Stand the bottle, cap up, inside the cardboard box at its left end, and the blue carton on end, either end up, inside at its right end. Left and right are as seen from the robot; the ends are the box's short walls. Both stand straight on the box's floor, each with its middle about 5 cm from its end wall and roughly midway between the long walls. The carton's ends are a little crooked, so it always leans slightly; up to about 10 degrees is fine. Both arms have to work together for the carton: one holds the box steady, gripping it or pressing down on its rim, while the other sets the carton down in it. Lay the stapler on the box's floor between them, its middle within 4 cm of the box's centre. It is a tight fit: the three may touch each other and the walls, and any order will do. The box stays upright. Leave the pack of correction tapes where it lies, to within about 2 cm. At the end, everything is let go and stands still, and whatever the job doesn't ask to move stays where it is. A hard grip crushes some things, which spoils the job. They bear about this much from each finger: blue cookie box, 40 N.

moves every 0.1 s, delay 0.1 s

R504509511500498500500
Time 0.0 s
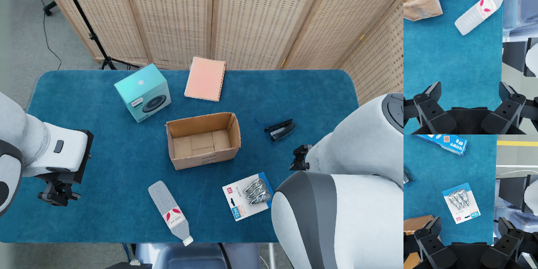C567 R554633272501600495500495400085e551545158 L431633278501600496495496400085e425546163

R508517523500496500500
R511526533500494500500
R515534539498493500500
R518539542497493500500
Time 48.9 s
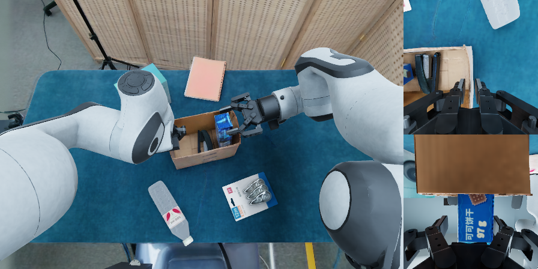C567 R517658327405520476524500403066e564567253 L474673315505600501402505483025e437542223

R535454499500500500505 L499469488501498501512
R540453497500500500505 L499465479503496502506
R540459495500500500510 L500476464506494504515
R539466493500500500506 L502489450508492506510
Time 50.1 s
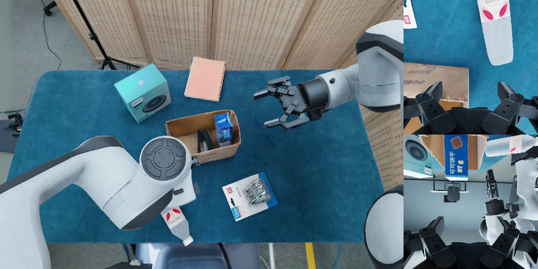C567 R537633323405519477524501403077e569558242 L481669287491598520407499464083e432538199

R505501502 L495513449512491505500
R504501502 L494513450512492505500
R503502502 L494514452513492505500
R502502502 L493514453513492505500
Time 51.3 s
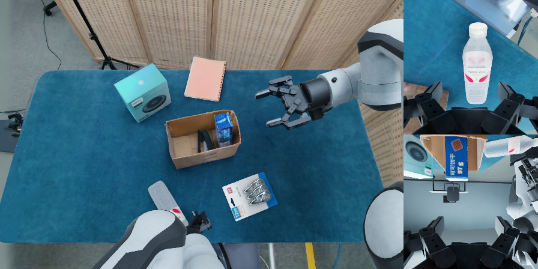C567 R538634323405519476524500403077e570559243 L485680255474587541416501445083e437540183

L491519494e511498523
L493521491499498502500
L494522491498498502500
L495521491498498502500
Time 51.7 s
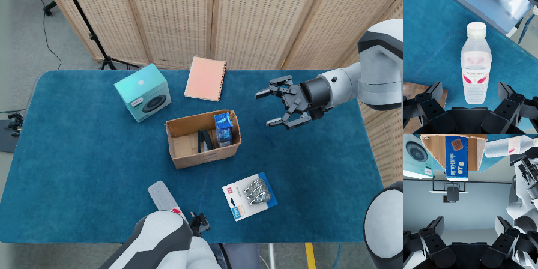C567 R538634323405520476524500403077e570559243 L483683254473586543417502445083e439539185

L497519492
L499515494
L500511495
L500509496
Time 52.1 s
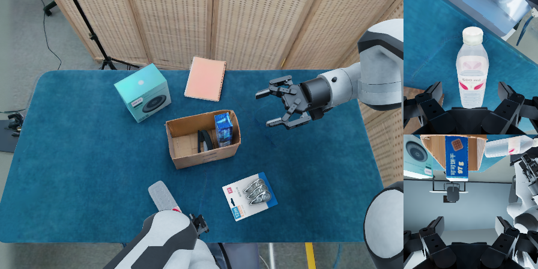C567 R538634323405520476524500403077e570559243 L483686253472586542417501444083e441539189

L499508496
L498508496
L497508496
L498507496
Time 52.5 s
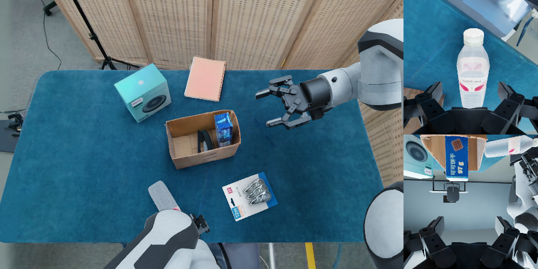C567 R538634323405520476524500403077e570559243 L483686253472586542417501444083e441539190

L499505497
L500503499
hold
hold
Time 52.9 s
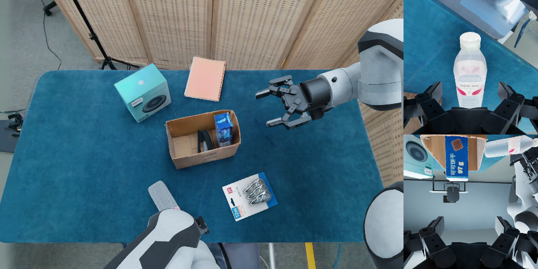C567 R538634323405520476524500403077e570559243 L483688252471587541418499443083e442539193

hold
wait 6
L499506501
L498513501
L498521500
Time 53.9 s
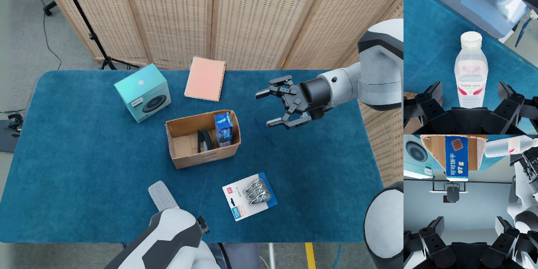C567 R538634323405520476524500403077e570559243 L483688253472585544417501444083e443539195

L499527498497499500500
L501528496495498500500
L503526495494498500500
L504523495495498500500
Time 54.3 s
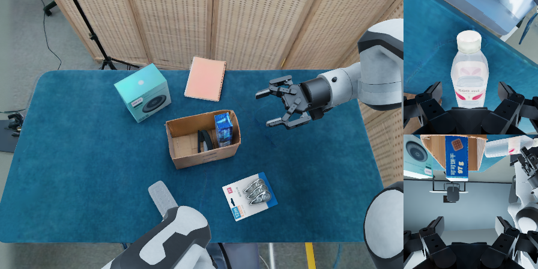C567 R538634323405520476524500403077e570559243 L481694254472585545417501445083e444540205

L504520496496499500500
L502517496496499500500
L501514497497499500500
L499513498497499500500
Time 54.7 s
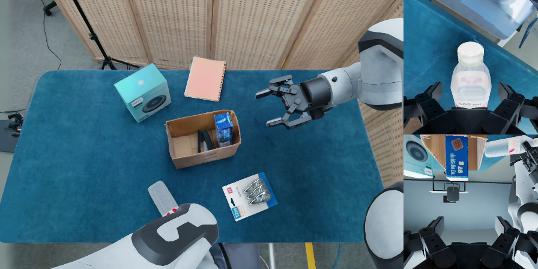C567 R538633323405520476524500403077e569559243 L482697253472585544417501445083e445542215

L498514499497499500500
L498512498497499500500
L498510498497499501500
L499508497497499501500
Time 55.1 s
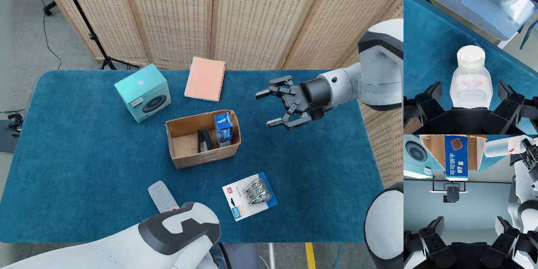C567 R538633323405519476524500403077e569559243 L482700253472586543417501444083e446543219

L499506498
L499505498
L498505498
L498505498
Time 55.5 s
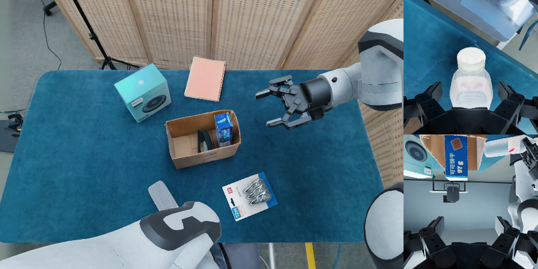C567 R538633323405519476524500403077e569559243 L482700253472586543417501444083e446543221

L499504498498500500460
L501502498499500500460
L502501499500500500460
L502499500500501500460
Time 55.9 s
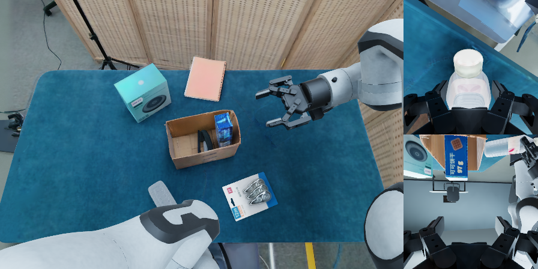C567 R538633323405519476524500403077e569559243 L482701253471587541418500443056e446544223

L501499500500501500460
L500499500500500500460
L500499500500500500460
hold
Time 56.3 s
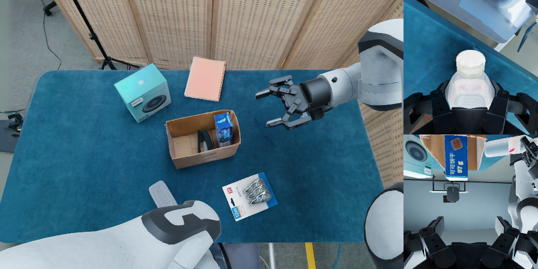C567 R538633323405519476524500403077e569559243 L482701253472587541417500444056e446544221

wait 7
L499488500
L499476501500498500490
L498459502500494500490
L495444505503491499490
L488433510506486499490e472488369
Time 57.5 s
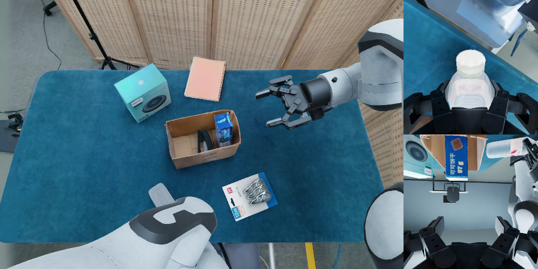C567 R538633323405520476524500403077e569559243 L484696251468590531422494438056e444542211

L483427512508482499490e462495375
L481425513508479498490
L481427513507477497490
L482434513503476496490
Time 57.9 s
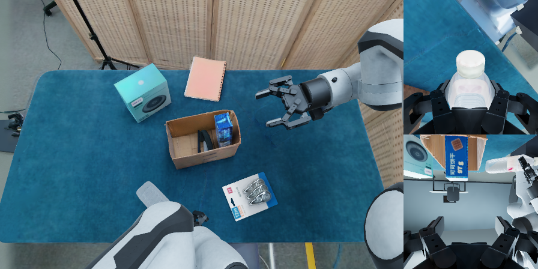C567 R538634323405520476524500403077e569559243 L482676254463589527437497423056e437540186

L485439513500475495490
L488444514497475493490
L491446515496475492490
L493450516496476490490
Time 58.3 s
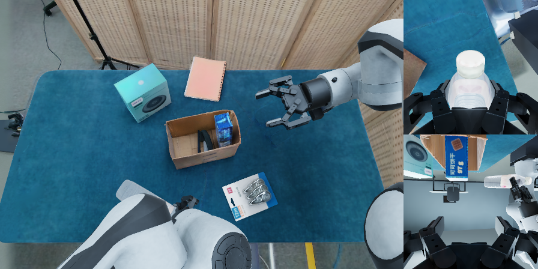C567 R538634323405520476524500403077e569559243 L479659259463592516459499409055e429541174

L494452518496477489490
L494455520496478487490
L494458522496478485490
L495461524497480483490
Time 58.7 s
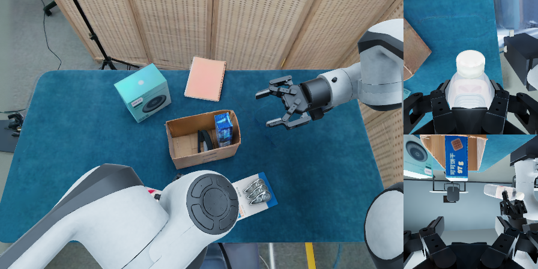C567 R538634323405520476524500403077e569559243 L479646265473596505481500402055e427541173

L496464525497481482490
L497467525498482480490
L499470526498483479490
L500473527499485478490
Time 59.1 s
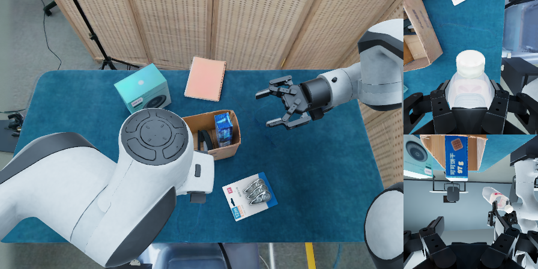C567 R538634323405520476524500403077e569559243 L478636275493600499500499400055e426541174

L501475529501487477490
L503479531502488477490
L504482532503489476490
L505486533504491476490
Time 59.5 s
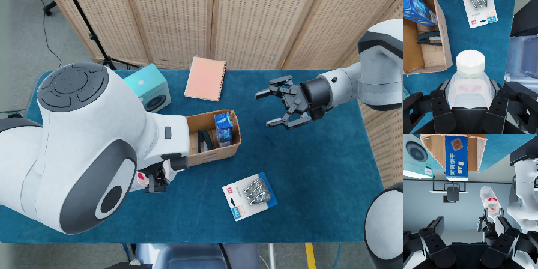C567 R538634323405520476524500403077e569559243 L479629285518598501513498401055e423541176

L506488534504492476490
L507493535504493475490
L508497535504494475490
L510500535504495475490
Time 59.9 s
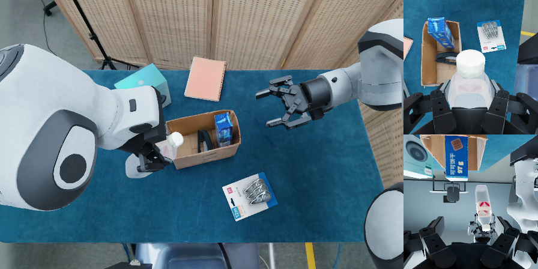C567 R538634323405520476524500403077e569559243 L480624296543590508520499402055e421540179

L510502535504496475490
L511503535504496476490
L510502534505497477490
L508502526504498484490
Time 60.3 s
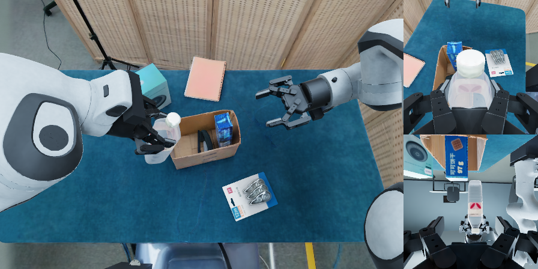C567 R538634323405520476524500403077e569559243 L482623306565574515524498403055e419539186

L508500524503499486490
L509498522503499487490
L509497522503499488490
L508499519502500489490
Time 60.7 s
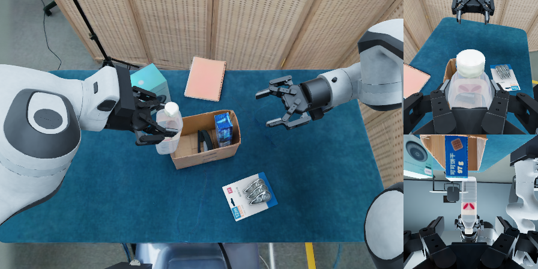C567 R538634323405520476524500403077e569559243 L483623312574564519525499403055e419538192

L507500514501500492490
L507499512501501493490
L507498511501501493490
L508498511502501492490
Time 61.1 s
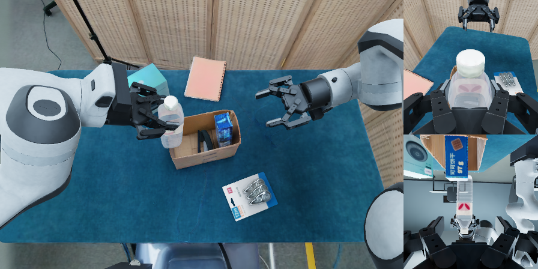C567 R538634323405520476524500403077e569559243 L484623315578559520526499403055e420538196

L507498511502500491490
L507499510501500493490
L506500507500501495490
L506499505500501497490
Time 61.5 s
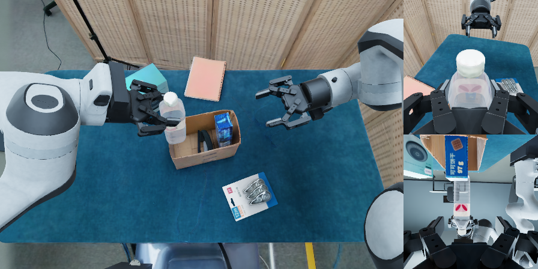C567 R538634323405520476524500403077e569559243 L484623317582554521526499403055e420538198

L505498504
L505498503
L505498502
L505499502
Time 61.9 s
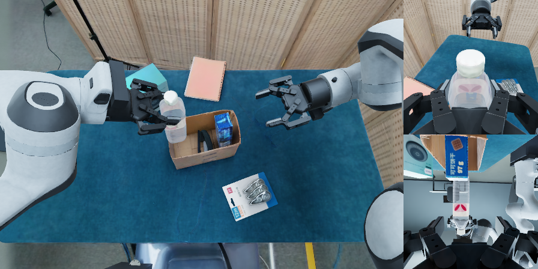C567 R538633323405520477524500403077e569559243 L484623318582553521526499403055e421538199

L504500501
L503501501
hold
hold
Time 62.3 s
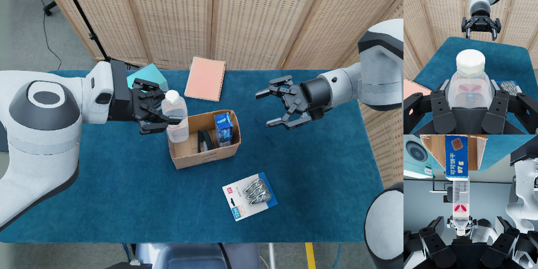C567 R538633323405520477524500403077e569559243 L486623319583552521525498403055e421538200

hold
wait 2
L499507500
L499516500
L499531500
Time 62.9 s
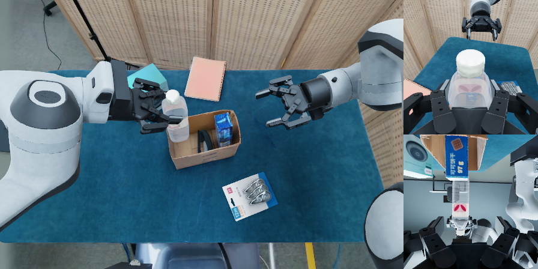C567 R538633323405520477524500403077e569559243 L486624319583551521525499403055e422538202

L499544499
L500538497
L500541496
L500541496
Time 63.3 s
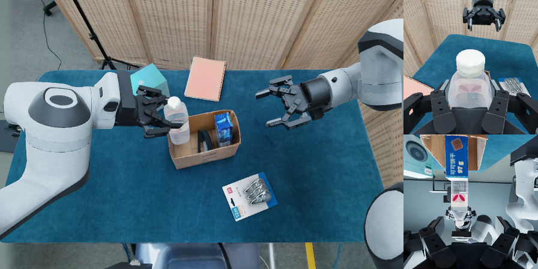C567 R538633323405520477524500403077e569559243 L486635320583552521525499403055e425538208

L499537495
L498542494
L498545494
L499537494
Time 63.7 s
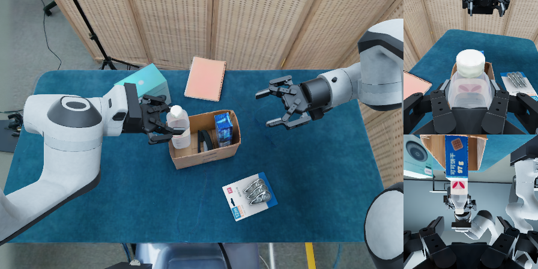C567 R538633323405520477524500403077e569559243 L486646320583551521525499403055e429540215

L499537495
L499534495
L499527496
L501524497
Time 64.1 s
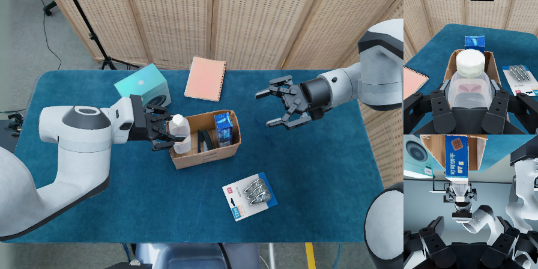C567 R538633323405520477524500403077e569559243 L486656319583552521525499403055e432541221

L502520499
L502517500
L503515500
L504513501
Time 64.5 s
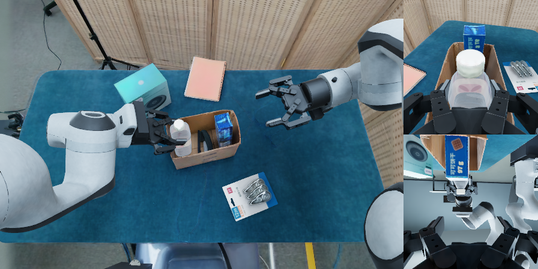C567 R538633323405520477524500403077e569559243 L486662319583552521525499403055e434543225

L505512500
L506510500
L506511499
L506511499
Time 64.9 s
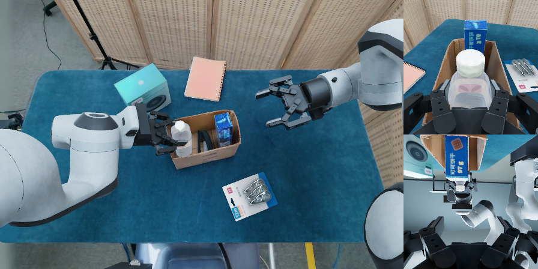C567 R538633323405520477524500403077e569559243 L486664320583552521526499403055e436544227

L505509499
L504506499
L503505498
L503505498
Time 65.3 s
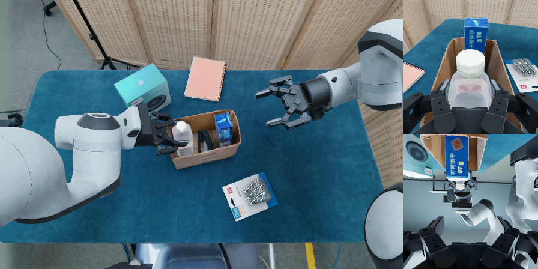C567 R538633323405520477524500403077e569559243 L487665320583551521526499403055e437544229

L502505498
L502505498
L502505498
L502505498
L501505497
L501505497
L501505497
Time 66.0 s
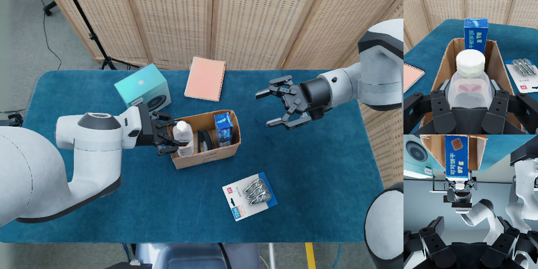C567 R538633323405520477524500403077e569559243 L487665320583551521525499403055e437545229

L501504497
L501504497
L501504497499500501521
L501504497499500501521
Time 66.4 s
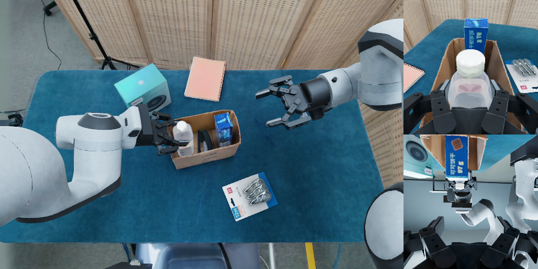C567 R538633323405520477524500403077e569559243 L487666320583551521525499403055e437545229

L501504497499500501521
L500504498499500501514
L497498501
L496493504
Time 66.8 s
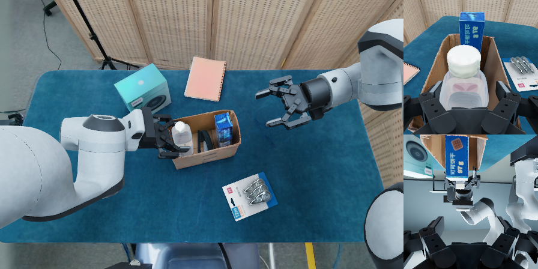C567 R538633323405520477524500403077e569559243 L489669318583553519524497403076e438545230

L496490505
L497490504
L497491502
L498493499
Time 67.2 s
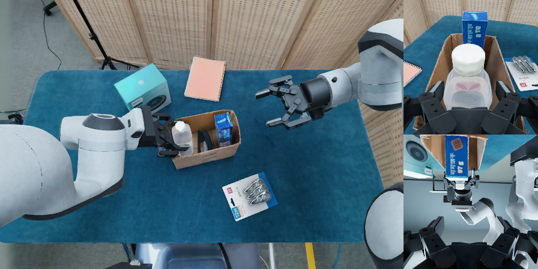C567 R538633323405520477524500403077e569559243 L488668320583553520525498403076e438545230

L499494497
L500496496
L496489494
L492483493
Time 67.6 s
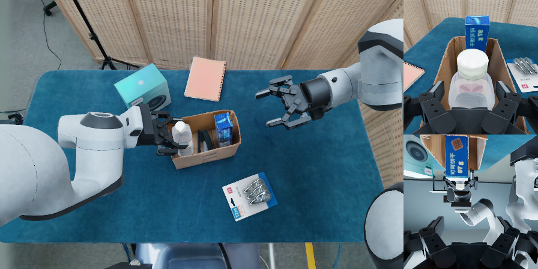C567 R538633323405520477524500403077e569559243 L488666321583552521526499403076e436544229

L487471491
L482461489
L477452488
L474446487
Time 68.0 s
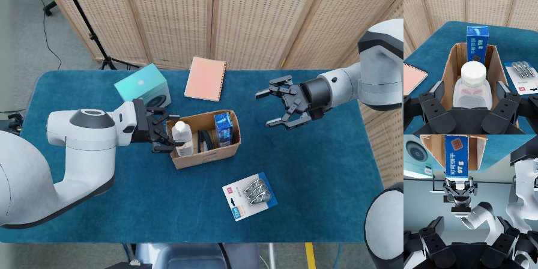C567 R538633323405520477524500403077e569559243 L484657320583551521526499403076e432542222

L473444486499501500506
L473444485499501501506
L476450485499501501508
L480457485
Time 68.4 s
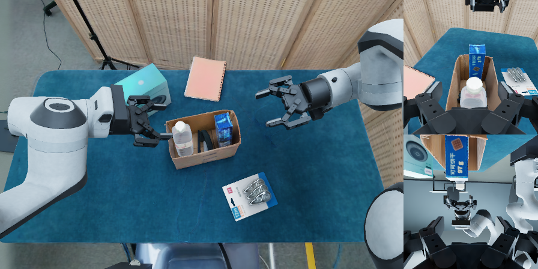C567 R538633323405520477524500403077e569559243 L476639319583551522526499404083e425539209

L487474486
L493489488
L497501489498502501500
L498507491497502501500
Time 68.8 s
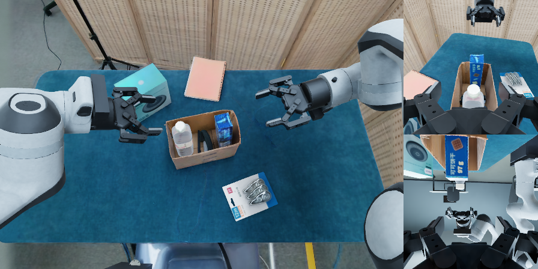C567 R538633323405520477524500403077e569559243 L473631318583550524527500404085e421538201

L499508492497502501500
L498506494498502501500
L498504496498502501500
L498502498
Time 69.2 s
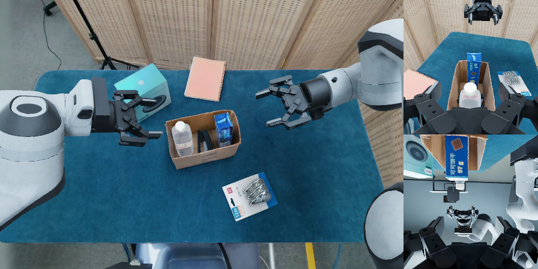C567 R538633323405520477524500403077e569559243 L473632316583551522526499403085e421538201

hold
hold
hold
hold
